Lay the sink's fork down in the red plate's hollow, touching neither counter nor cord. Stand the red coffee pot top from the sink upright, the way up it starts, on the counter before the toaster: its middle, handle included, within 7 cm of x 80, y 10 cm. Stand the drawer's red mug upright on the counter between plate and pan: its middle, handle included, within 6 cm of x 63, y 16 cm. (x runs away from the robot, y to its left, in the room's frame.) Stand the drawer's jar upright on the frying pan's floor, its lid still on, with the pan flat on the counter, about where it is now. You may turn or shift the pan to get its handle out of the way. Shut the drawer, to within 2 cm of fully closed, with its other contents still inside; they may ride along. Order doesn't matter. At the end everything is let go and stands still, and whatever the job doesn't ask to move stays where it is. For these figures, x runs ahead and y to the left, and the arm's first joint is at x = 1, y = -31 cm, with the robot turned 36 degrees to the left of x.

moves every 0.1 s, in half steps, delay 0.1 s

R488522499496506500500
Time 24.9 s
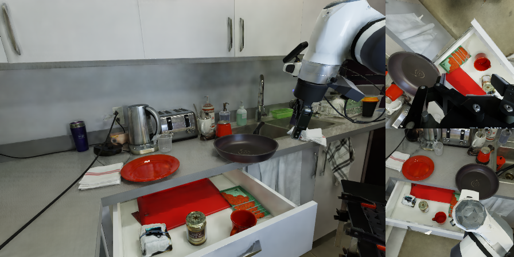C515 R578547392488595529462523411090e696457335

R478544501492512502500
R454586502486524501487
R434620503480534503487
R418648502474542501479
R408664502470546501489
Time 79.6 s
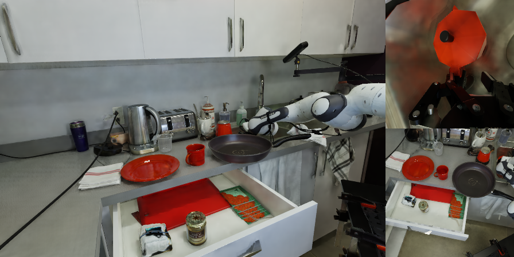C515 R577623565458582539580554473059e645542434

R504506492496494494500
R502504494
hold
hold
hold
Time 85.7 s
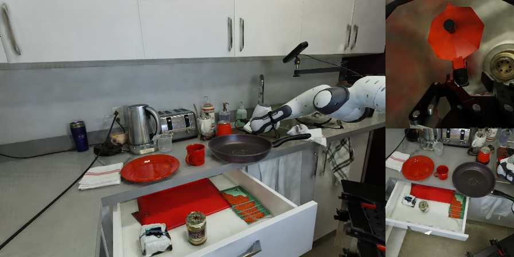C515 R586624562476590535597525500059e647535435

R492510502500500500460
R496512502500500502460
R498514502500500502463
R500514502500502502472
R498514502500500502475
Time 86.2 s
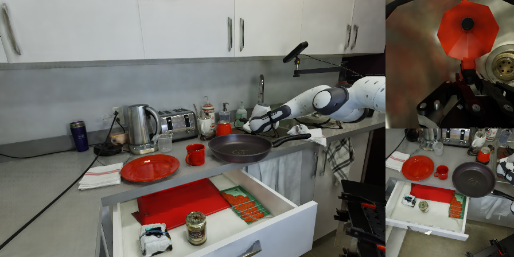C515 R584623562476590536597525501026e646535435

R498512500500500502475
R498512498498500502475
R498510496
R498510494
R498510494
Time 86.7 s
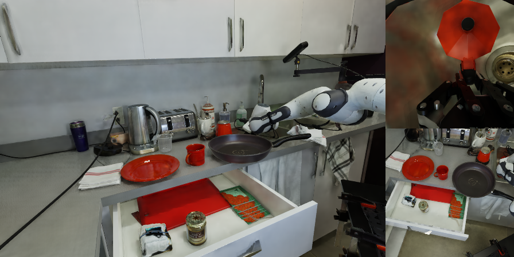C515 R584623563476590537597525500026e646537435

R498510492
R503488486
R507464480
R511440473
R516414467
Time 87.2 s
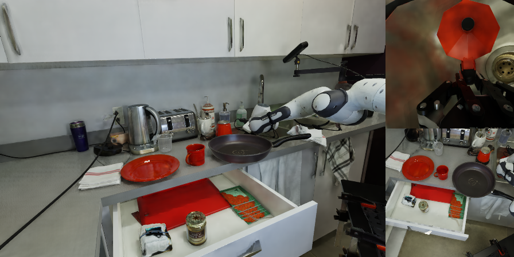C515 R585623563477590536597525500026e646536435

R515404471
R513402473
R507420474
R503442476
R499458480
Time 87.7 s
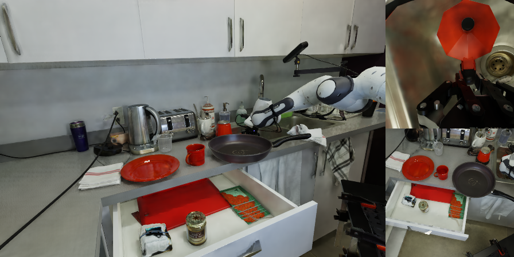C515 R587615561477591534597524501026e650524436

R499464484
R499464488
R499468486
R497480480
R493500474
